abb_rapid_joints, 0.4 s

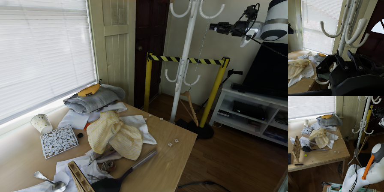R joints 78 -31 -87 -106 73 140 58, 704 -129 585, 79 61 0, 60 -77 22, 41. Camera 146 672 642, 72 -47 -52, -52 -85 5
MoveAbsJ [78.5,-31.2,-87.4,-106.0,73.3,139.9,58.1], vmax, fine, tool0;
g_MoveTo 41.0;

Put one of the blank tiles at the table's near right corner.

MoveAbsJ [62.8,-28.1,-72.0,-116.8,68.9,141.4,54.4], vmax, fine, tool0;
g_MoveTo 41.1;
